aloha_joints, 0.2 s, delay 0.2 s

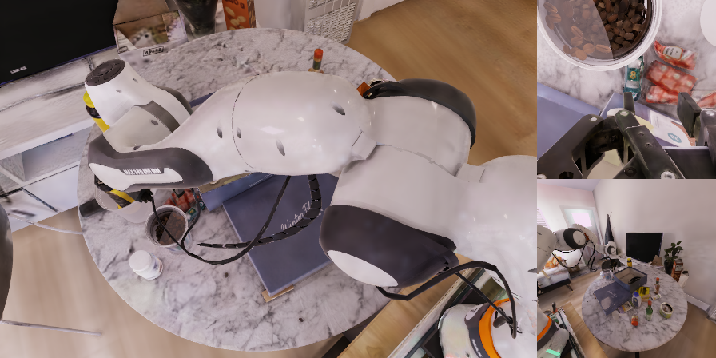R joints 25 52 -6 -73 9 118 95, 661 270 135, -15 3 -99, 97 19 -14, 42. Camera 240 320 884, 35 -28 -89, -65 -76 -1
[0.434, 0.900, -0.099, -1.268, 0.163, 2.053, 1.655, 0.48]

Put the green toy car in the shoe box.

[0.456, 0.924, -0.117, -1.297, 0.148, 2.119, 1.690, 0.48]
